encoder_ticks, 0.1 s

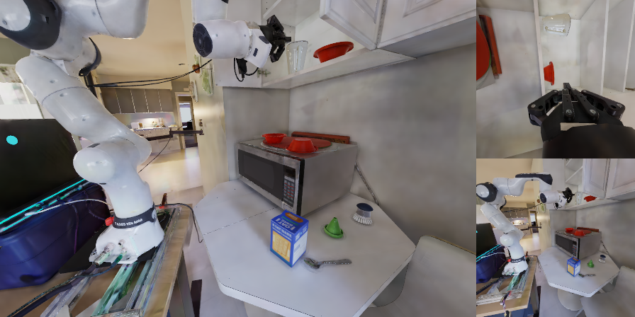R joints -2 -30 6 -126 130 151 -34, 582 93 746, 88 43 20, -17 -10 98, 4. Camera 300 -513 490, 13 95 -27, 99 -15 -4
2026,1704,2119,617,3529,3763,1666,4

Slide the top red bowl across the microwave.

2026,1700,2084,530,3534,3647,1621,4
